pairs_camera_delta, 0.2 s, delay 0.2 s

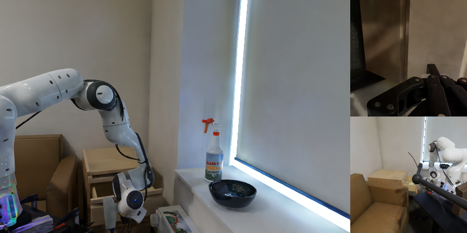R -276 492 1218, -34 47 81, -21 -88 42, 0. Camera 498, 3 -99 -11

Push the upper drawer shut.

position x=-13 y=-6 z=+24 rotation rx=-0.2 ry=-0.1 rz=+0.0
